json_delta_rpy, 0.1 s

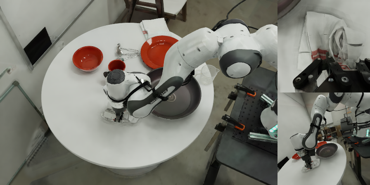R 651 275 28, 0 -1 -100, -29 96 -1, 33. Camera 303 766 1192, 24 -48 -84, -89 -46 0

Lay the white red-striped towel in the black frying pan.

{"arm": {"position": {"x": 0.4, "y": 0.4, "z": 16.1}, "grip": 0.00}}
